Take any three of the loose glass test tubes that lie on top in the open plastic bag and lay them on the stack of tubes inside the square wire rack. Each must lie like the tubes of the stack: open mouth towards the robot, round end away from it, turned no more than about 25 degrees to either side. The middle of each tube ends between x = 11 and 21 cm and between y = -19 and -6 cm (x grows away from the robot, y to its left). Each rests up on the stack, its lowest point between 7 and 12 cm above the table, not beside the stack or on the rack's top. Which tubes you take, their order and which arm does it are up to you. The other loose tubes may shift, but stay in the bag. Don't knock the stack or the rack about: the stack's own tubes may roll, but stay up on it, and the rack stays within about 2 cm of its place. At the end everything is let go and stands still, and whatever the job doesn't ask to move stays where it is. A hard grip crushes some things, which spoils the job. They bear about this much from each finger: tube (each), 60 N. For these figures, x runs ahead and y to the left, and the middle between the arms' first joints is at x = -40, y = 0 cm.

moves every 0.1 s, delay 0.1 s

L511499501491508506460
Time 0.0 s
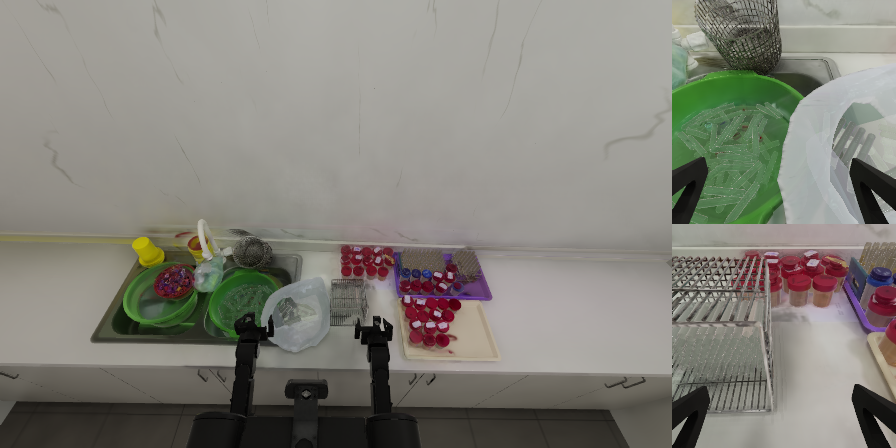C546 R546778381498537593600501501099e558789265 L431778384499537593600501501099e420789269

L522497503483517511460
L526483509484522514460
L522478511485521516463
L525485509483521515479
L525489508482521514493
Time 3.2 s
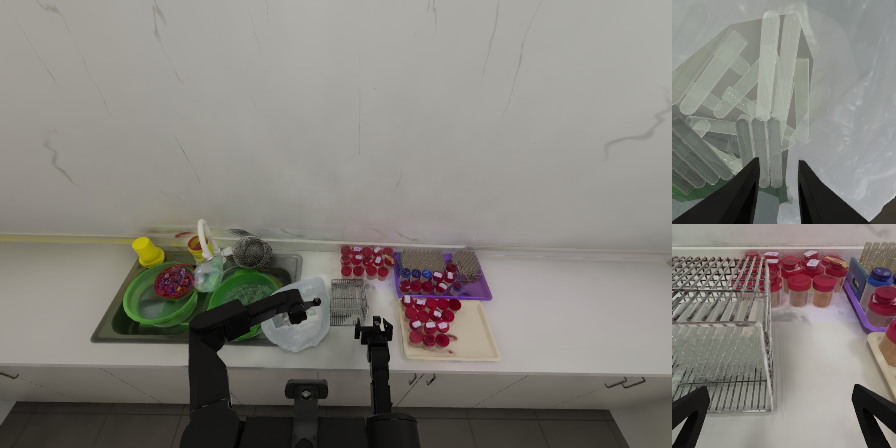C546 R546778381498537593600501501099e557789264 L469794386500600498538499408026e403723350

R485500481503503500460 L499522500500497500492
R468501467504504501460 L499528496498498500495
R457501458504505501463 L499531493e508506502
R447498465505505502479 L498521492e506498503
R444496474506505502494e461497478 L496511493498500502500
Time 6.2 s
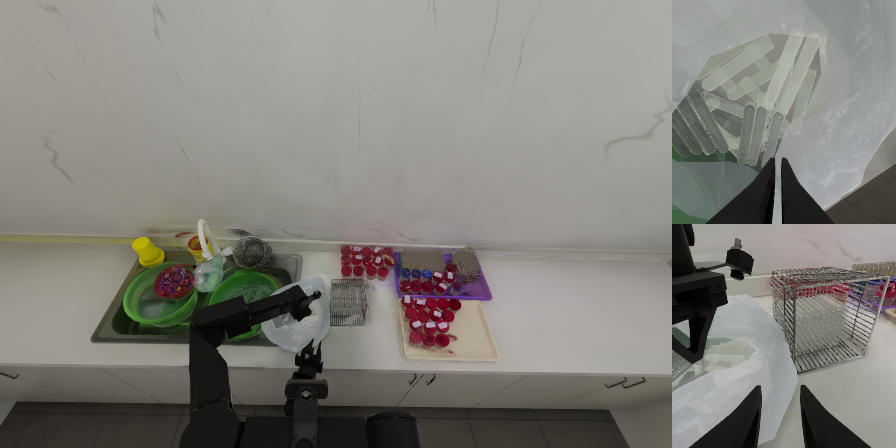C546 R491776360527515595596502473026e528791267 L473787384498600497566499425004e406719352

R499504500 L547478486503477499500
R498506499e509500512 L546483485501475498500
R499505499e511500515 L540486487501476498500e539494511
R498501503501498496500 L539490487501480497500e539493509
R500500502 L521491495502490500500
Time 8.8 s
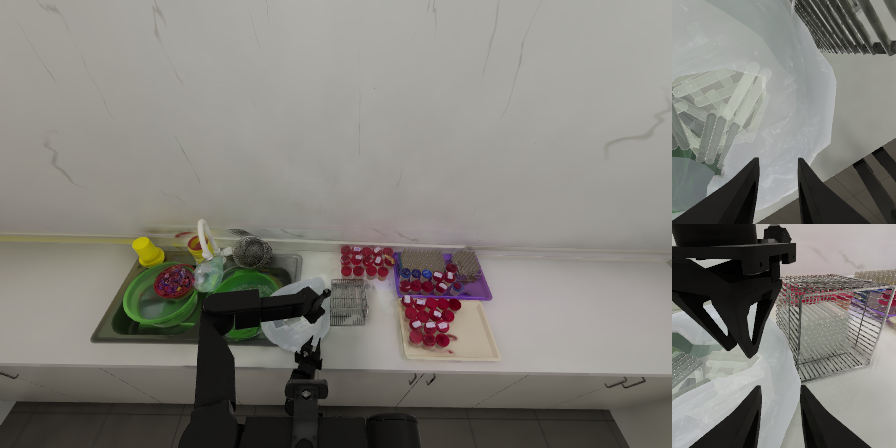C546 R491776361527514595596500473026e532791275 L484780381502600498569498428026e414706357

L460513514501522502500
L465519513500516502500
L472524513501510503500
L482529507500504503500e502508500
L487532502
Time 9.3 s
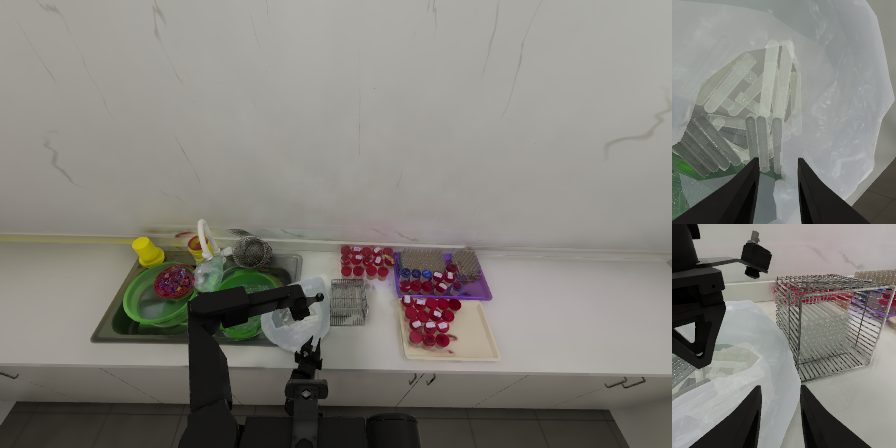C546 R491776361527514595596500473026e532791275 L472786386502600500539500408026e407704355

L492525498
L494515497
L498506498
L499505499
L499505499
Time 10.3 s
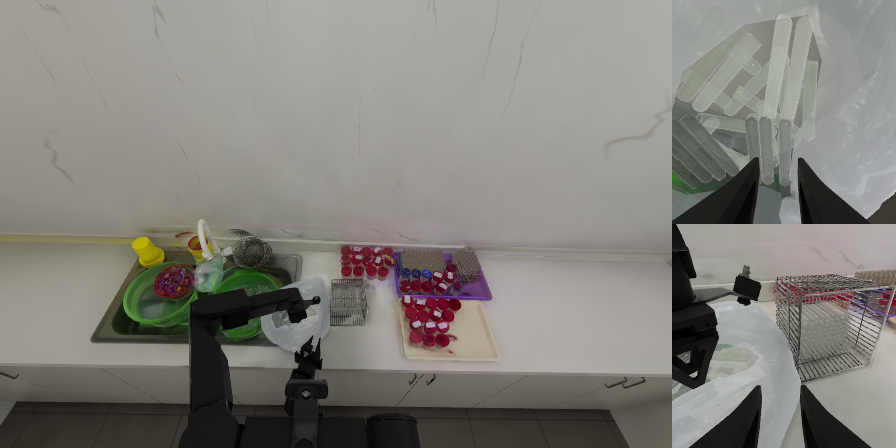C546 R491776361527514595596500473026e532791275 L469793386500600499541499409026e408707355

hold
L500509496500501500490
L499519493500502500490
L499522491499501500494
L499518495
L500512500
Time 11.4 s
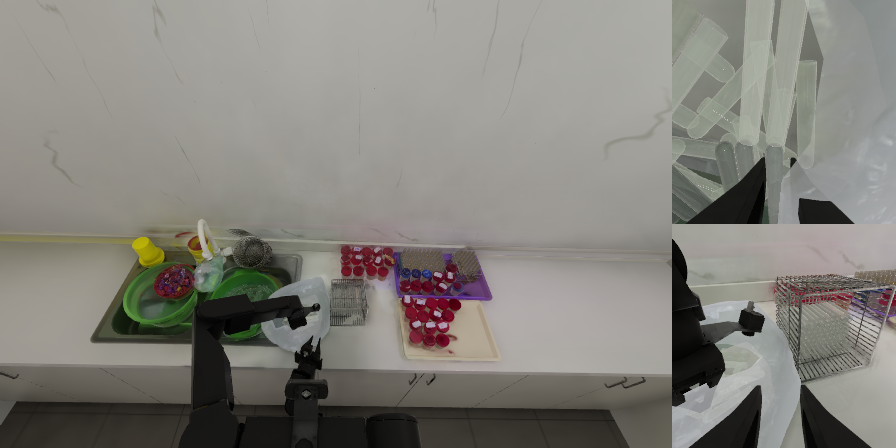C546 R491776361527514595596500473026e532791275 L468803384500600499539499408014e409713355

hold
hold
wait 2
L500488501
L500477501
L504459500
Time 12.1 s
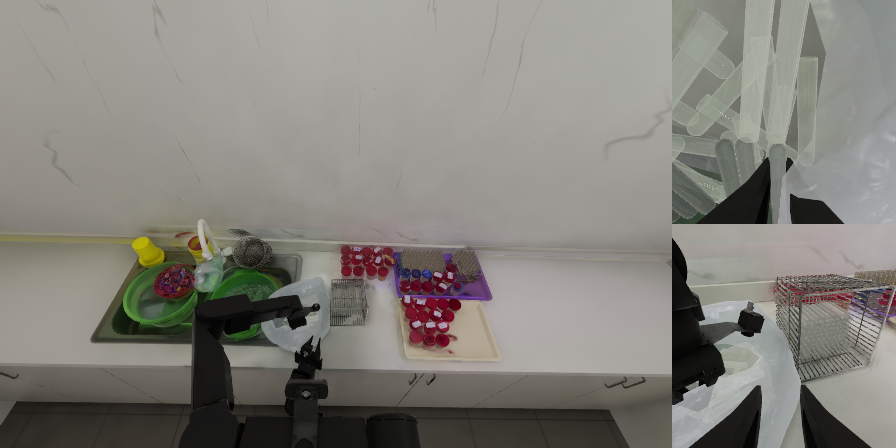C546 R491776361527514595596500473026e532791275 L468803384498600498539499408010e409712355

L508445500e486476497
L515453499502488498500e491484498
L521468495501474497500
L531480487500473498500
L543482484500473498500
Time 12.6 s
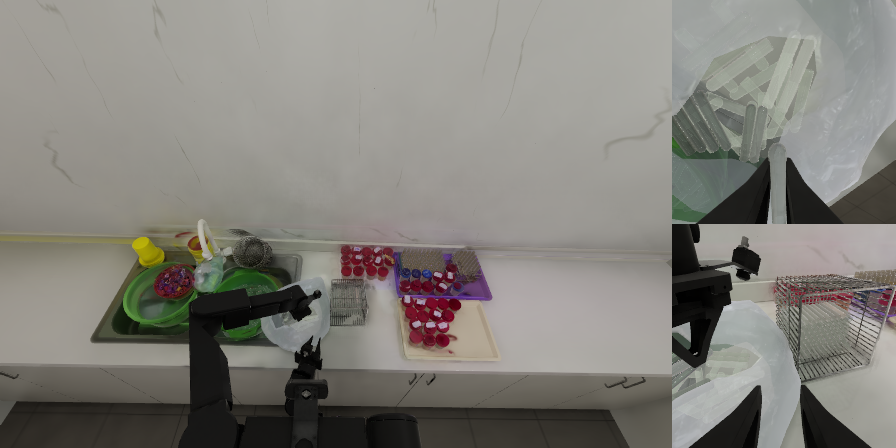C546 R491776361527514595596500473026e532791275 L472784385497600500564502423010e409706355

L550487480499474497500
L547491480499474497500
L539495483499475498500e537505508
L536495486499478498500e536504506
L520495494501490499500
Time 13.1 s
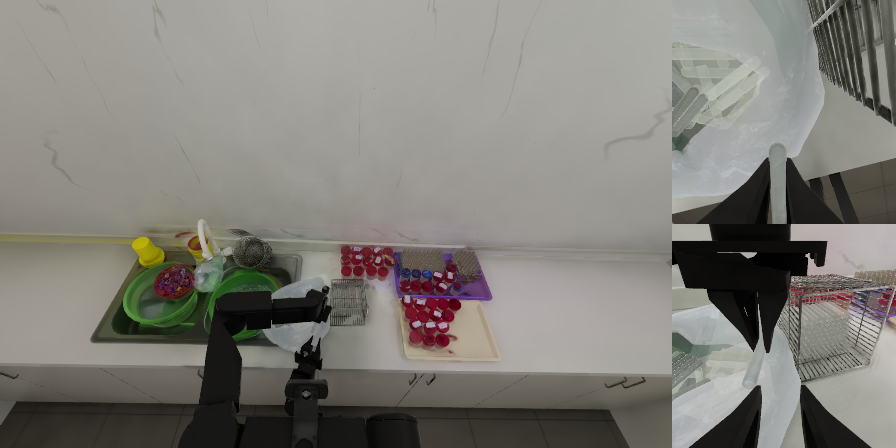C546 R491776361527514595596500473026e532791275 L492780378499600499595501468010e424709359

L509497499
L498501500
L497501500
L497501501
L497501501
L497500501
L496500501
L496500501
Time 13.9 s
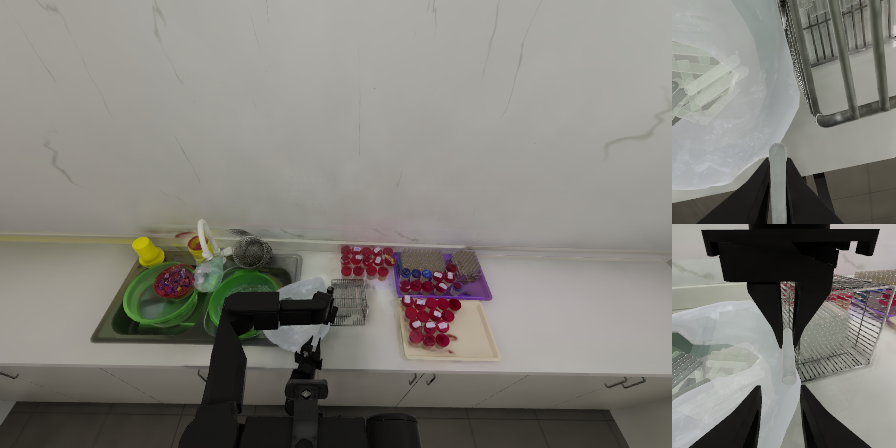C546 R491776361527514595596500473026e532791275 L497779377500600500596500471010e430710360

L498500500
hold
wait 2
R504501510
R507503519
R507502521
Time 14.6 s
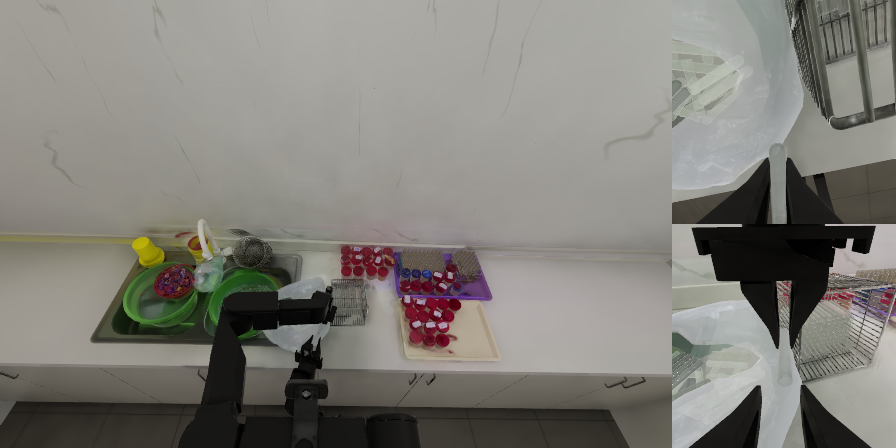C546 R491776363526514596597500474026e533791277 L496779377500600499596500472010e429710360

R507501517e510497524
R504502509499500501482e508498517 Le502494501
R500500505501499499482 Le502494501
R499502499499500500491 L498498504
R497502498 L500498503
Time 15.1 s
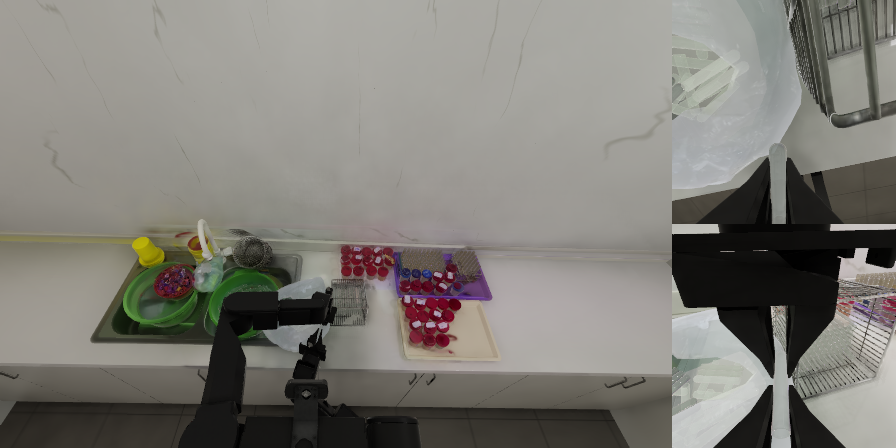C546 R494776369527513595596500473010e536790285 L496780376501600498596499473010e429710360

R498502498 L500498503
R498502498 L500498502
R498502498 L501498502
R499502499 L501498501
R499501499 L501498501500499500518
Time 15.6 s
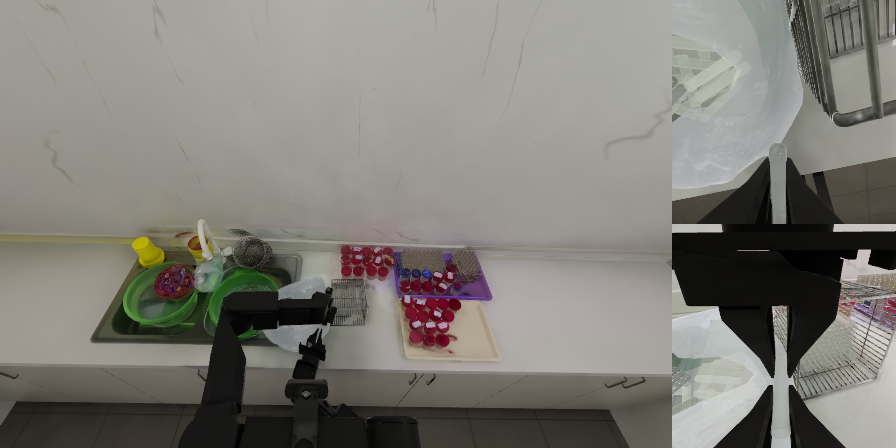C546 R494776369527513596596500473010e536790285 L496779376500600498596499472010e429709360

L501498501500500500518
L500500500500500500511
L500503498
L500504497
L500502498
R500506497 L496490500
R500510495 L492479501
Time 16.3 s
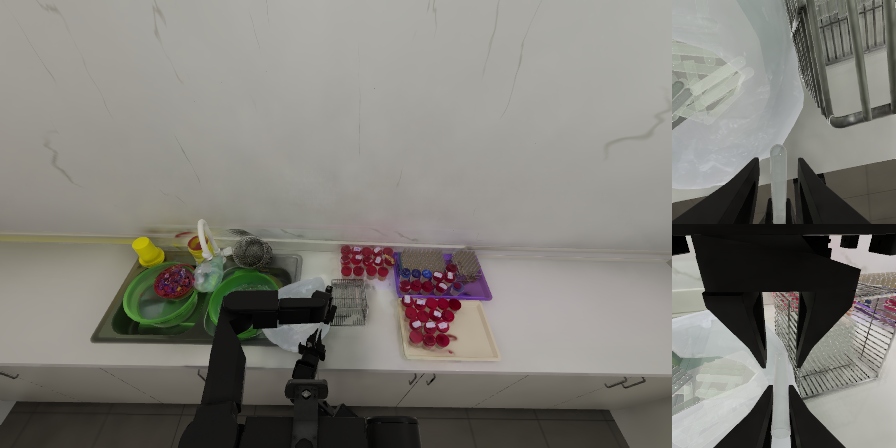C546 R493776369527513595596500473010e537790285 L496778377500600499596500472026e428707360

R509512495500497500500 L480485507500514500500
R519509496501494499500 L468495513501528500500
R542502497503492498500 L453512516501528502500
R554495497504490500500 L453518515500528502500
R558489496505489500500 L455517517501528502500e471490491
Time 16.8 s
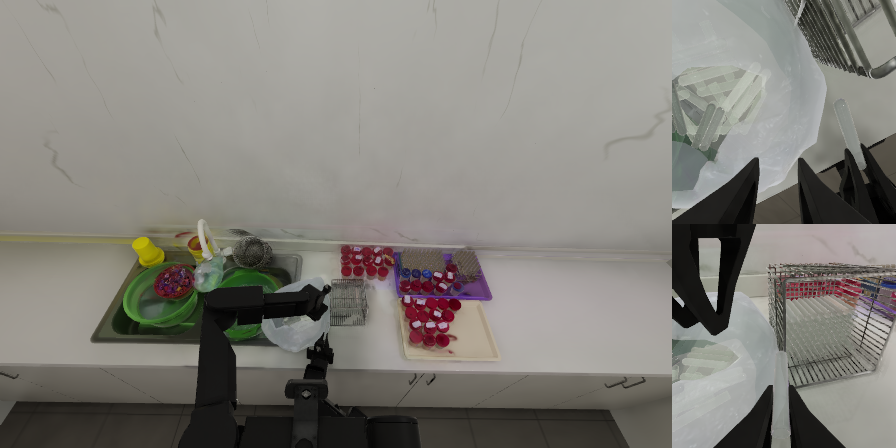C546 R502783368518514597598500482010e551789283 L485777381501600498577498436026e417701358

R556488496505489500500 L455515521501526502500e476490492
R556488497505489500500 L458519520502522502500
R558488499505490500500 L464526518501517501500
R541487509504495500500 L477531509499508502500
R522488519503499499500 L486535505
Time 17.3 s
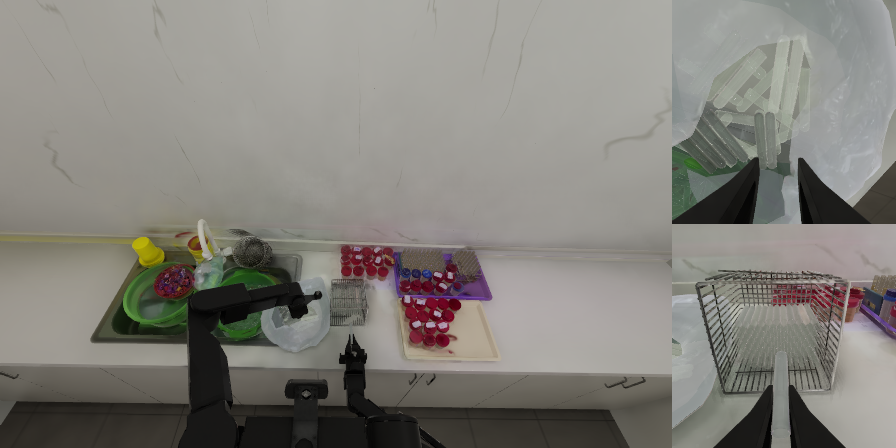C546 R528783367499509600600500501010e586778278 L470786388501600500540499408026e409700355

R501489516503498502500 L495524499
R502489511503500500500 L498511497
R503493507 L502501499
R502493506 L502500500
R502493506 L503500500
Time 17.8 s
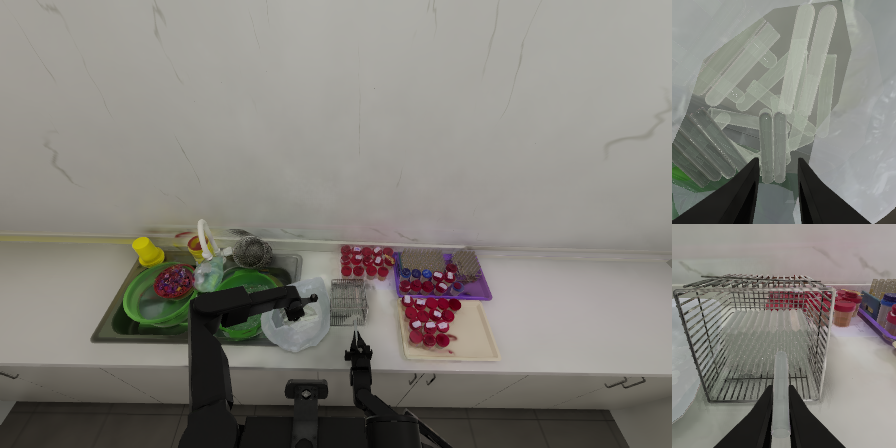C546 R530782370497509600600501503010e590776279 L466794389500600498542499409026e409704355

R502492506 L503500499
R502494505 L503500500
R501496503 L502501499
R502498501
hold
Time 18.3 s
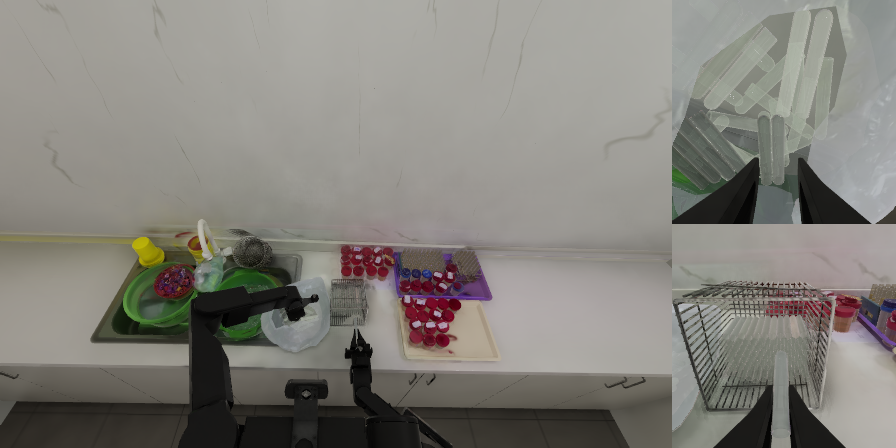C546 R530780371497507600600500503010e589775280 L467794389500600498541499409026e409704356

hold
R500499512 L498509497500500500492
R500500524499500500500 L497518495500500500492
R502500536 L497521494499500500495
R499500539498501501500 L497521494
R498502539 L501517500
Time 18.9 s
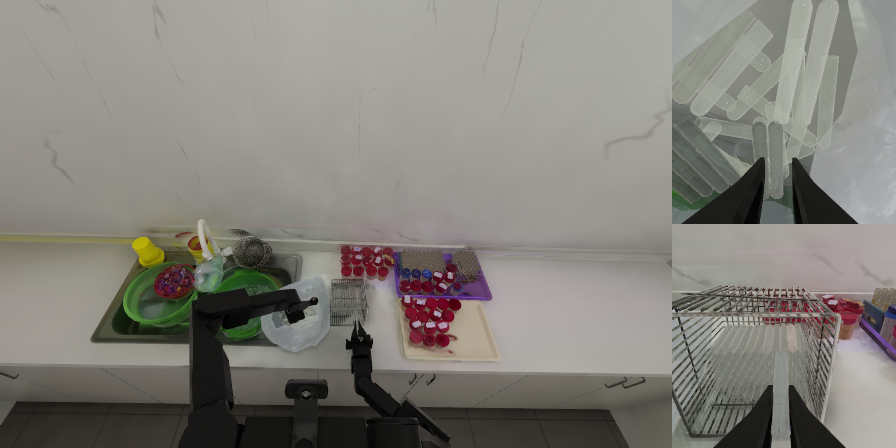C546 R531780381497508600600500503010e589775287 L466799388500600499541499409019e410707356

R498501539 L505514503
R499504535 L504510501
R499505531 L500509497
R498506523 L498508495
R498506518 L498508496
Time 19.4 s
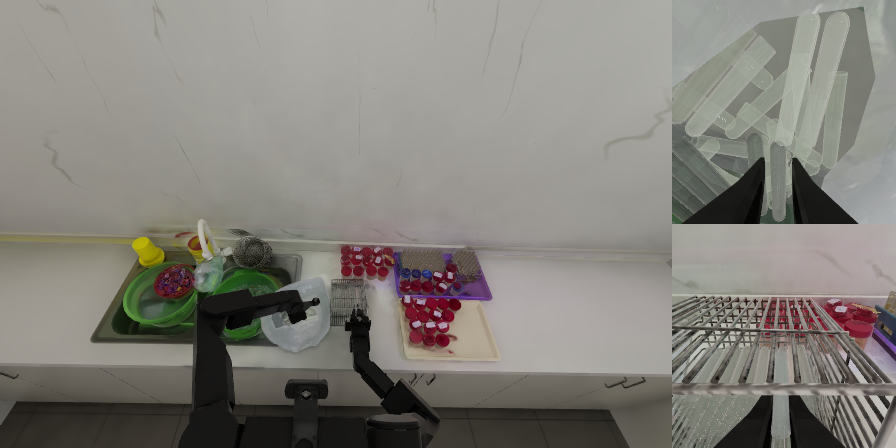C546 R531780399498509600600500502010e584774298 L468801389500600500540500409019e412709356

R498508511 L497508496499499500489
R498510508 L497508496499499500489
R497508503 L498505496
R497505501 L497504497
R496501500500499501510 L498496497499498501500
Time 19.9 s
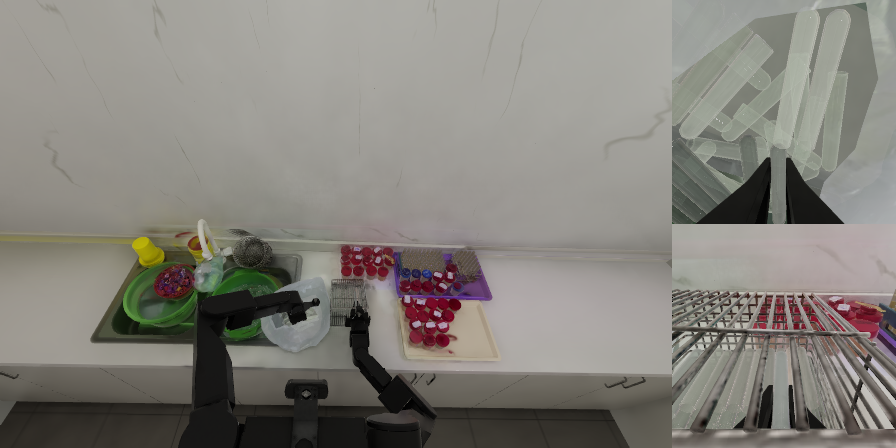C546 R531783403498509600600499502010e582774301 L468802389500600500541500409010e412709356

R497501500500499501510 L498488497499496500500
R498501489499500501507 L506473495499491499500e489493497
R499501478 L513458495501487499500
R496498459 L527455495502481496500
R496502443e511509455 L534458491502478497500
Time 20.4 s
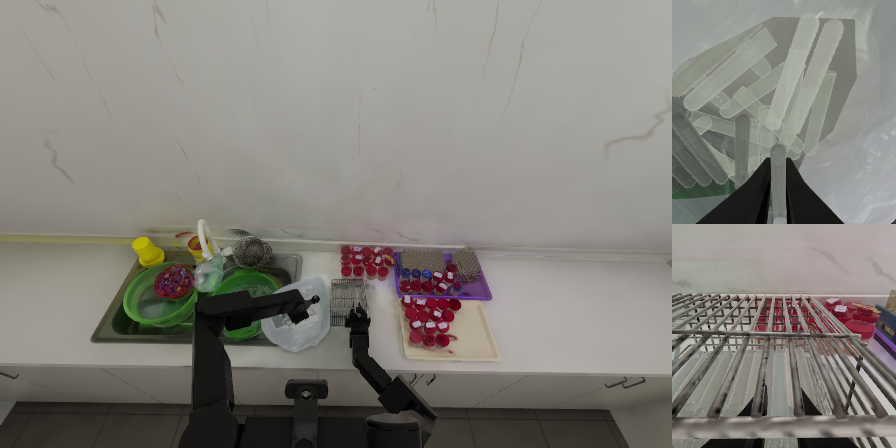C546 R531781400500508600600500500018e582775299 L469796386497600497558500419010e411709356

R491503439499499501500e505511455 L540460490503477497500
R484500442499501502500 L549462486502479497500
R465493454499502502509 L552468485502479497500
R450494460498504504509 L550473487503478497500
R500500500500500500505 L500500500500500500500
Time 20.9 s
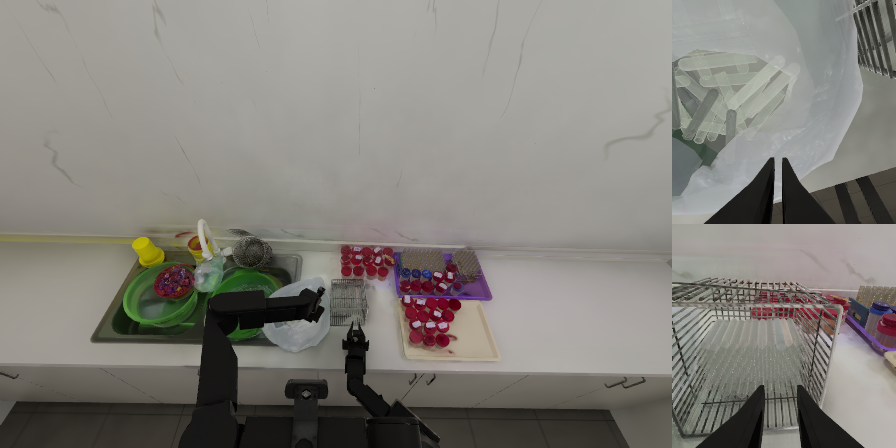C546 R527780378508508599600496492024e582779285 L485783381497600498591502458005e419708358

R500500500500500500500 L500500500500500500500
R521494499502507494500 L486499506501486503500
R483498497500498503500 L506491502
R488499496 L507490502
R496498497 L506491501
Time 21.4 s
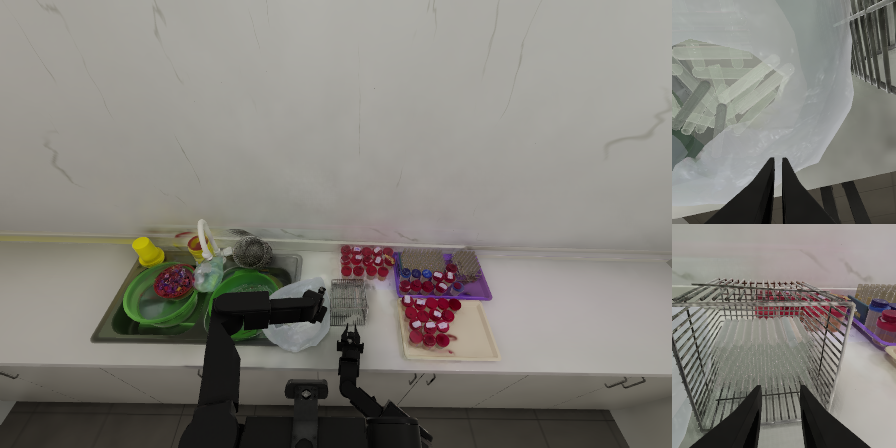C546 R525781377510509599599496490026e577781286 L485784380496600498593503463005e422709359

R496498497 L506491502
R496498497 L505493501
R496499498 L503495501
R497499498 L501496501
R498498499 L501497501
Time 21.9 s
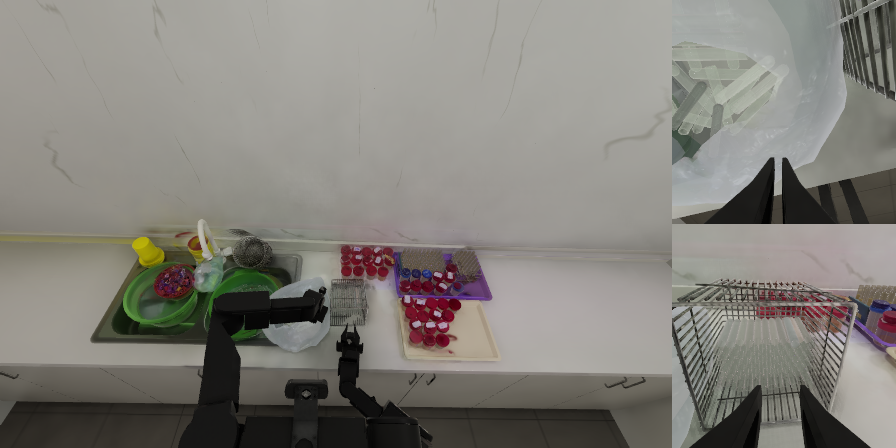C546 R525781376510508599599496491026e577781286 L486783380497600498593502463005e422709359

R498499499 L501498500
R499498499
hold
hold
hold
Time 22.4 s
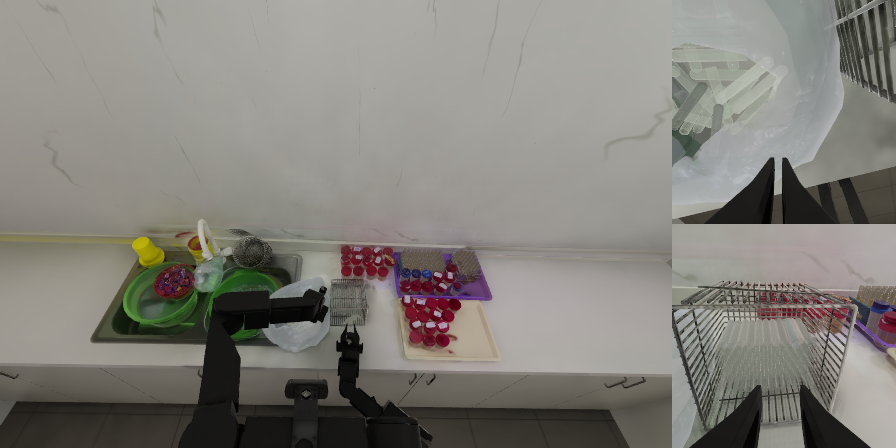C546 R525780376509508599599496491026e577781286 L487783380497600498593502462005e422708359

hold
R490500493499501501500 L484501504500506500522
R480499487499503501500 L468502509500513499522
R463500479498504503500 L444510515501514500512
R456503473497505503500 L431520519502515501500
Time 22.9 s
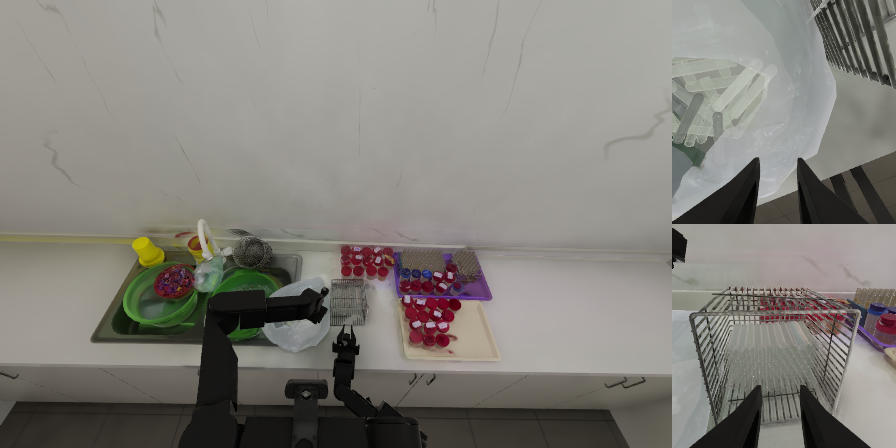C546 R520777373513507599599497487026e571784286 L484782381501600498584498447026e418707358

R452510469495505503500 L452530511500507502500
R454514470494505501500 L474536507499497503500
R454515471494506500500 L489527502499498502500
R454514471494506501500e438507467 L492518497498499502500
R469516491493504500500 L495507501
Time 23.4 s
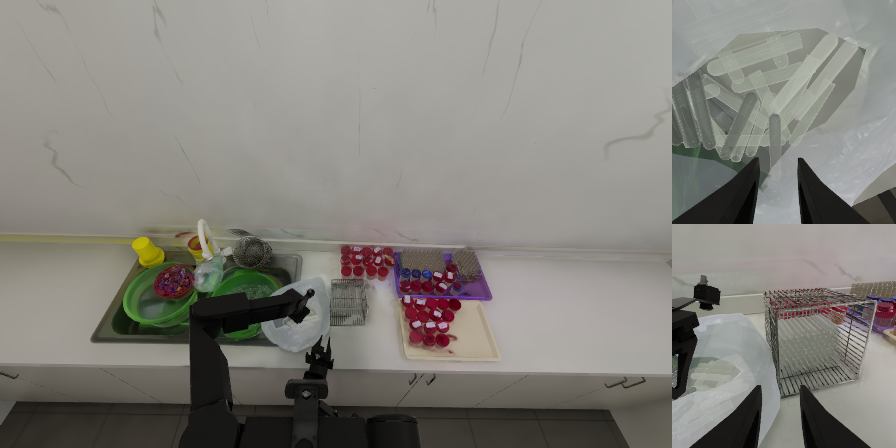C546 R497773360523508597597502476026e545790280 L469792385501600499579498438026e407709354

R489516511494502499500 L495505502
R505512515498502497500 L495505502
R506506510500502497500 L495505502
R504507504499501497500 L496504502
R504508503499501497500 L497503500
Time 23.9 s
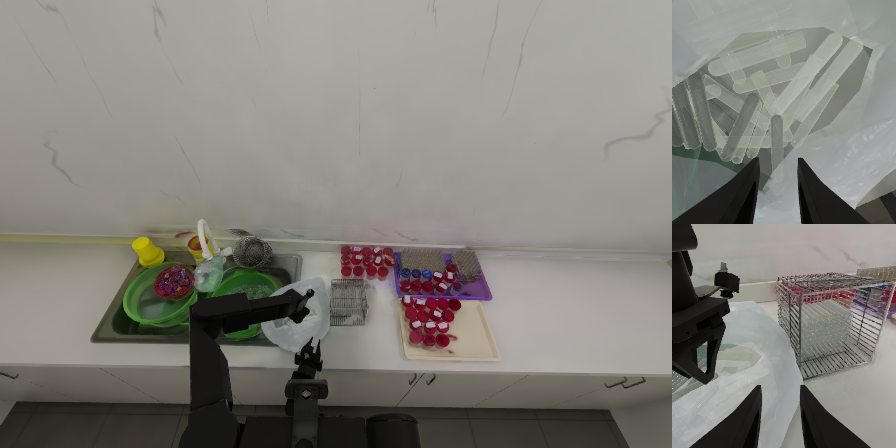C546 R490776360525514596597503474026e534791277 L469792385501600499579499439026e407710354

R504507503499501497500 L498503499
R504508503499500497500 L498503499
R503504503 L499502499
R502503502
R502503502
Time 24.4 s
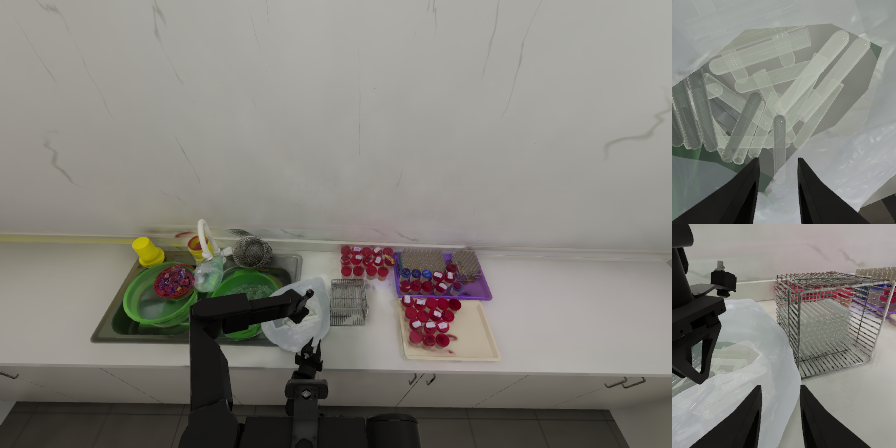C546 R491777360526514596597501474026e534791277 L468793385500600499579499439026e407710354

R502502501
hold
hold
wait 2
L499510500500500500494
L499519501500501500494
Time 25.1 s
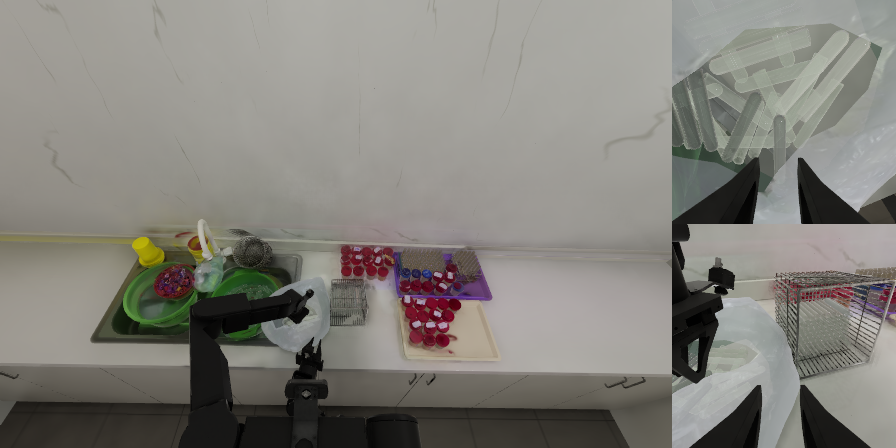C546 R491778360526514596597501474026e535791277 L468793386500600499579499439025e407710354

L499522499
L501518499
L503513500
L503512500
L502508499500500501494
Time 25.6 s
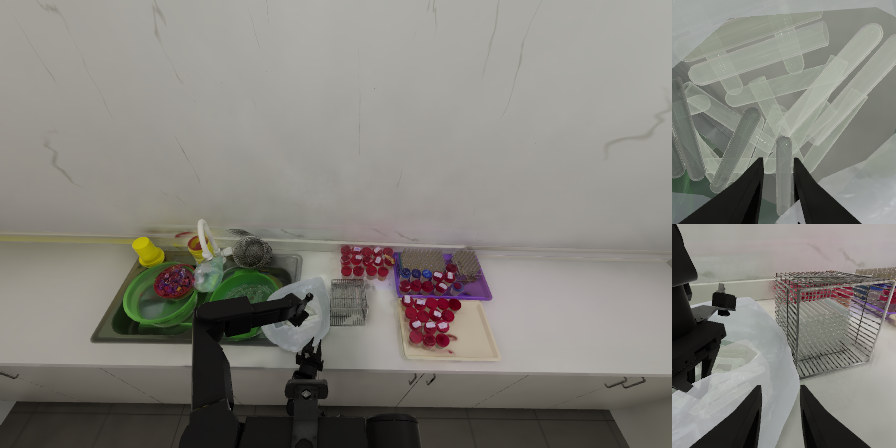C546 R491778360526514596597501474026e535791277 L468802386500600499579500439021e408715354

L502503499500500500494
L504499500
L503499500
L502499500
L502499500
L502499500500500500493
L502499500500500500493
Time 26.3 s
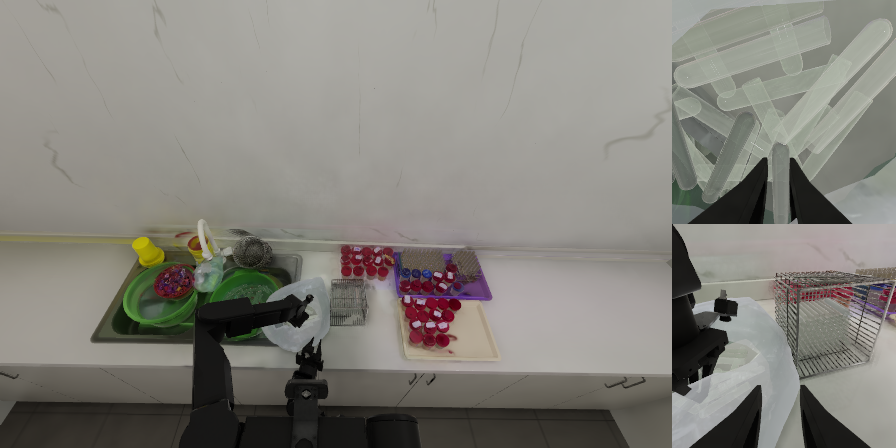C546 R491778360526514596597501474026e535791277 L468804386500600499579500439013e409716354

L502499500
hold
hold
L501490500
L501481500500499500500
L511466497500495499500
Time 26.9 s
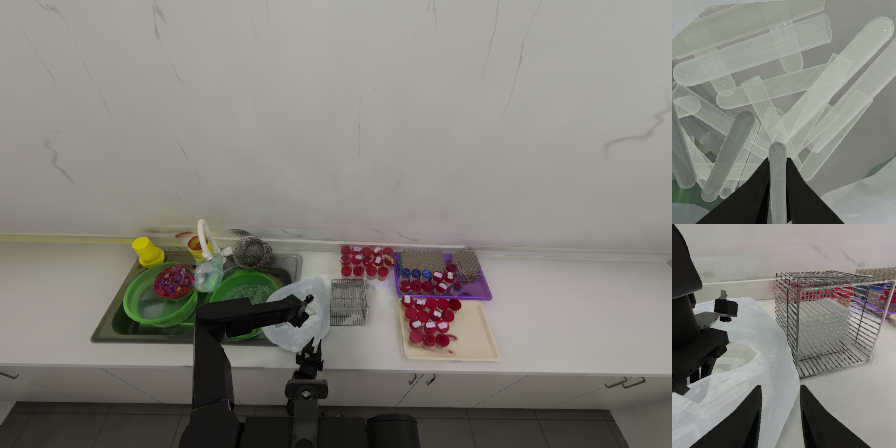C546 R491778360526514596597501474026e535791277 L468803385498600498580500439010e410715354

L520452497501491499500
L535452493502490498500e512486506
L547459488502489498500e525491509
L555470483501489497500
L554476482500489498500
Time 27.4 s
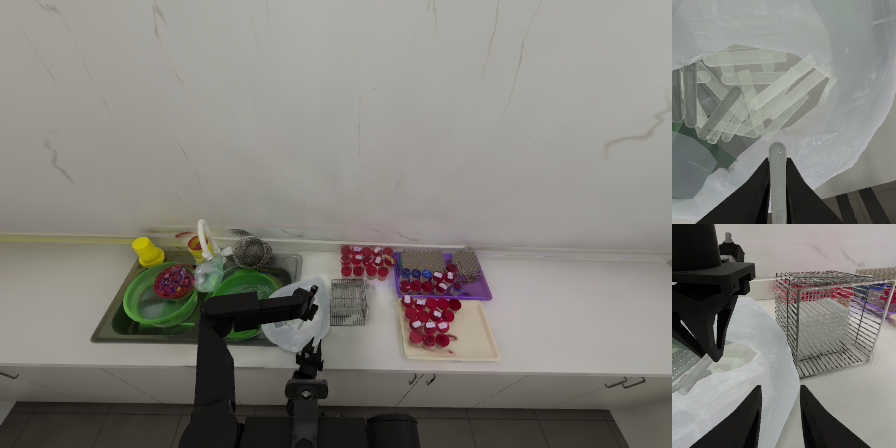C546 R491778360526514596597501474026e535791277 L479785383497600499592502461010e415710357

L545482488501491498500
L536489491501494498500
L517495496500496499500
L505498500
L498499502
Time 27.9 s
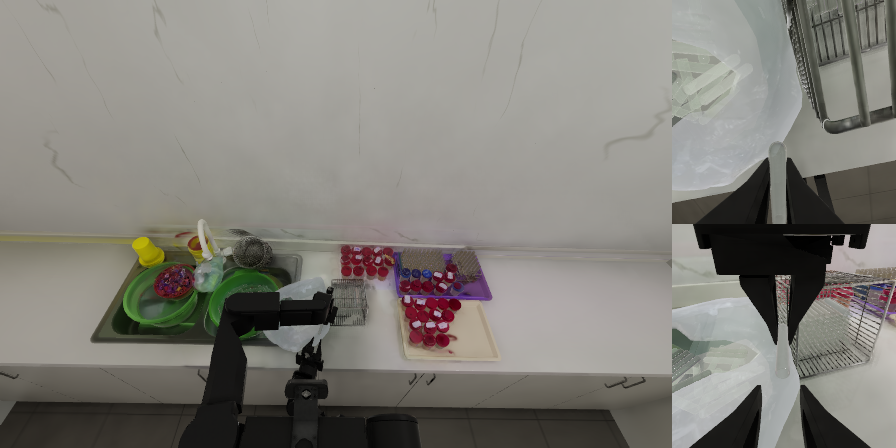C546 R491778360526514596597501474026e535791278 L496779377499600500596501472010e430710360

L498499502
L498499502
L498499502
L498499502
L498499501
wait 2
R502500506
R504500513
R506498517
R506499517
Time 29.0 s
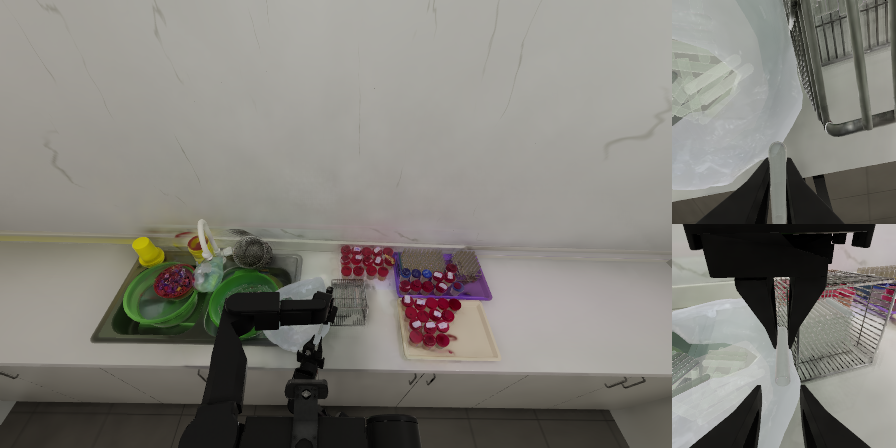C546 R492777363526514596597502474026e536790280 L496779377499600499596501473010e430710360

R504503513
R503503510e505498514 Le501492501
R501504505499501499482e504498510 Le501492501
R499502502500500498482 L498497505
R496504498499499499492
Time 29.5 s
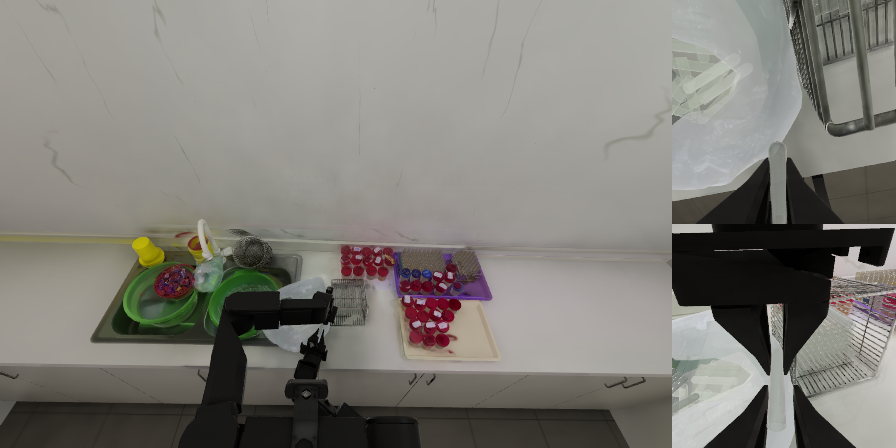C546 R495776369527513595596502473013e538790286 L497779377500600499596500473010e430709360

R498505498
R498505498
R499505498
R499504498
R499504498
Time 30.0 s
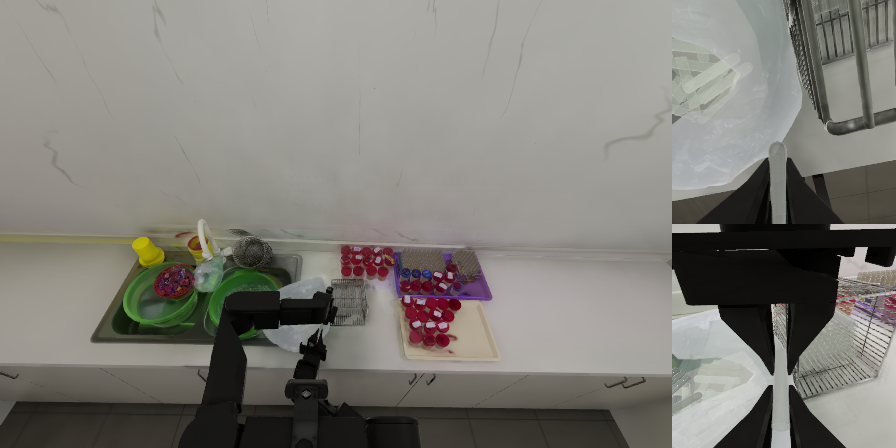C546 R494776369526513596596502473010e538790287 L496780377499600499596500473010e430709360

R499504499 L500499501500500500517
R499503499 L500499501500500500517
L500500501500500500511
L500503498
L500503498
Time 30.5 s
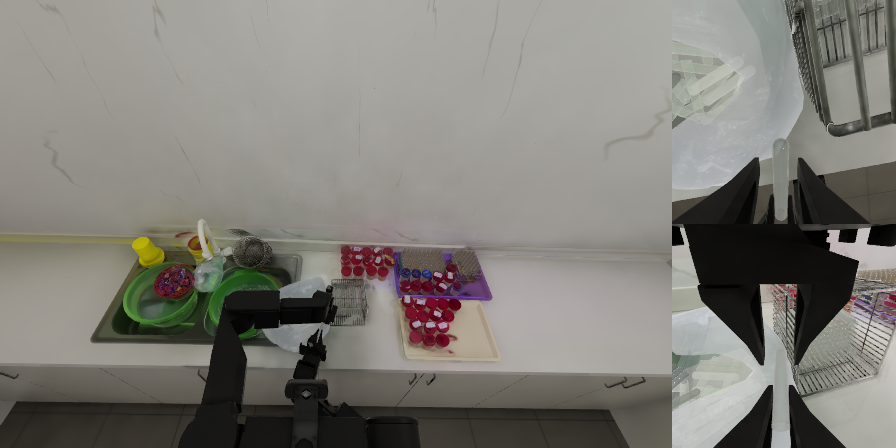C546 R494778369526514595596501473010e538789287 L496779378499600500596501473026e430707360

L500503498
R500503497 L496490500
R500508495 L491477501
R511510494500496500500 L479483511501514499500
R523510494500493499500 L467496518502527499500
R544502495503490499500 L452512522501527502500
R550494495505487501500 L452516522500528502500e467488492
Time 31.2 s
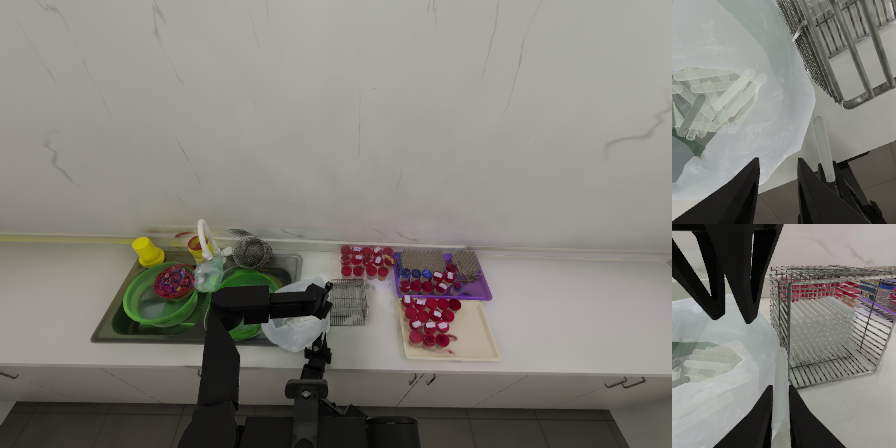C546 R500782368520514597598500480010e549788286 L490775381502600499585498447026e422701359

R556488495506486500500e583480484 L452515527501526502500e474489492
R555490495505486501500e580474478 L450512531503525503500
R540490506504493502500 L457520526502520502500
R523489519503498500500 L464527521501517502500
R502490516502499502500 L477531513500508501500
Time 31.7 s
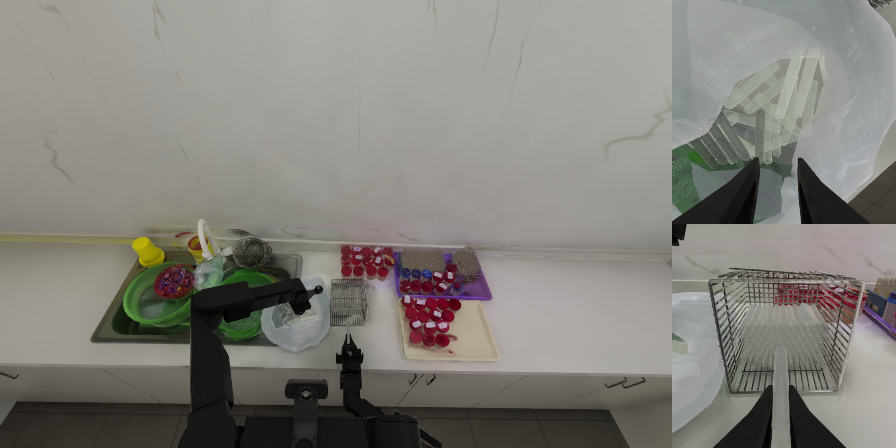C546 R522783368498509600600499502010e583779281 L471783392501600500546499411026e411699356

R501488511503500501500 L485536505
R502493506 L493524498
R501494505 L497510498
R501494504
R501494504
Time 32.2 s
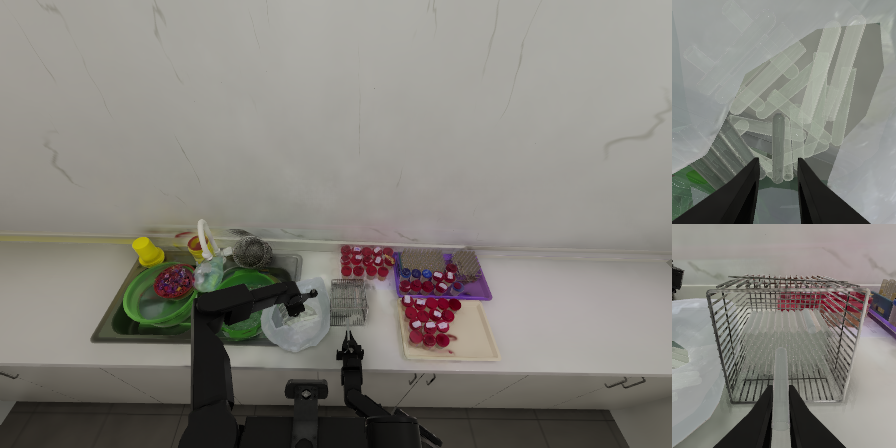C546 R522782370497508600600501503010e583779282 L466794394500600498544498410026e411704356

R501494504
R500495503
R499498501
hold
hold
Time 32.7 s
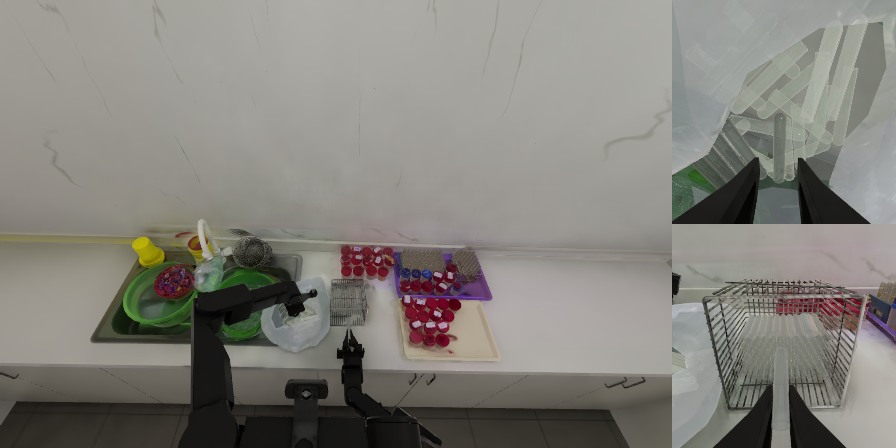C546 R523781371498507600600501502010e583779284 L466794394500600499544499410026e411704356

R499499512 L501510500500501500493
R498500524499500500500 L501519501500502500493
R499499536 L501522499
R499502540498501499500 L500522495
R500505540 L500518497
R501504540 L501516498
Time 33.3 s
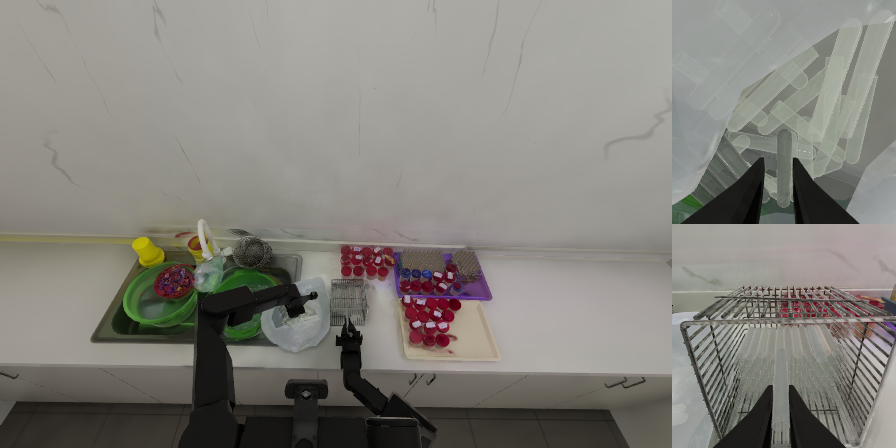C546 R521779385496509600600502504010e581778292 L466800395500600500543500410019e413708357

R501506535 L501511498500500501494
R502506531 L501508496499501501494
R501507524 L500508494498501501491
R501508519e491502507 L499508494499500501494
R501511512e492503501 L500508494
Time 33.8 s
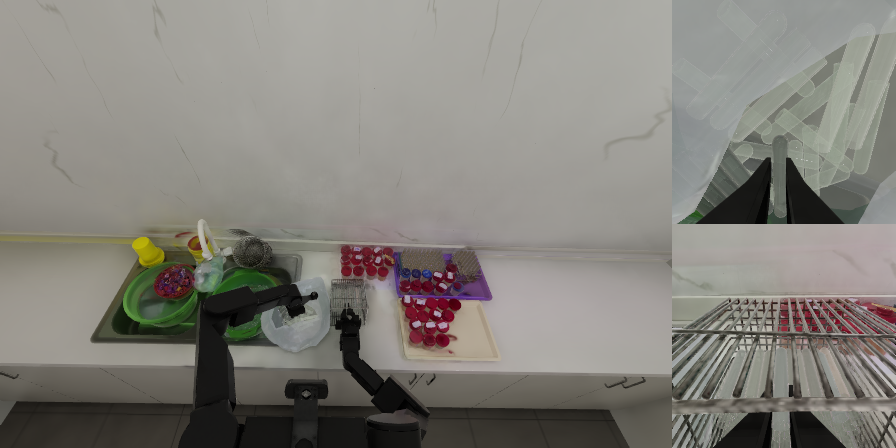C546 R521780400496509600600501503010e577776302 L466801396500600501542501409009e414709357

R502513508 L500507493
R502510504 L500499493498499500500
R501507502 L500491493498497500500
R500503501500500500510 L507475491499491500500
R499503501500500500510 L515460492500487499500
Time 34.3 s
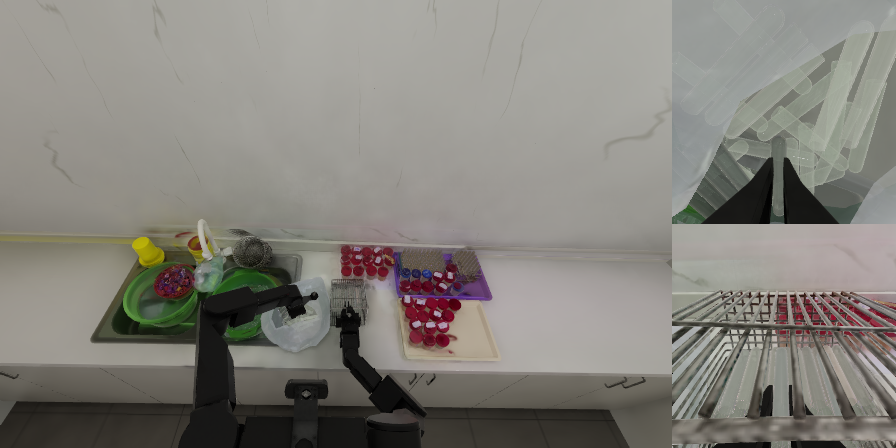C546 R521782402497509600600501503012e575777302 L466801394498600499547500412007e414709357

R501504489499500500507 L527453489502482497500e490488498
R500503477 L534453490504475497500e498491500
R500500456 L541462480501476495500
R500502440 L542467477501478497500
R491502436499500500500 L552471476502479497500
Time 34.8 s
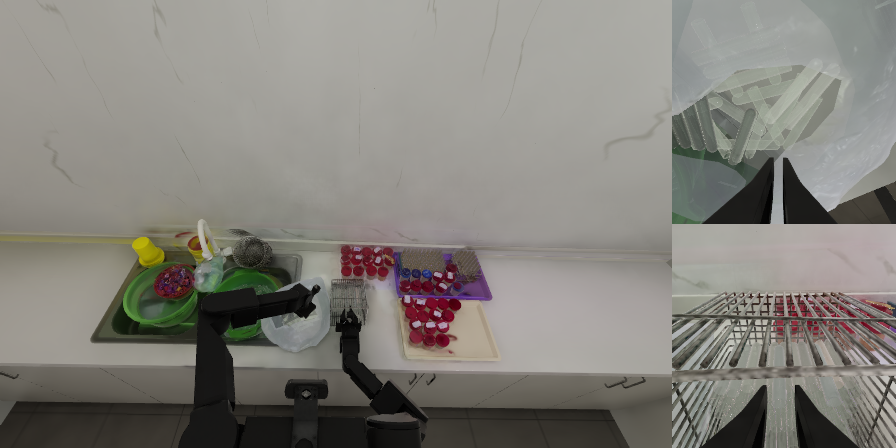C546 R522782394499508600600501501019e575779298 L476787387496600498582502443006e415707357

R480498441499502500500 L554477475501479497500
R461494449498504502508e465521474 L544484480501484497500
R449494455498506504508e445525478 L534490483500488497500
R445498457497508506505 L516494491499493498500
R450501459496508503500 L510493497
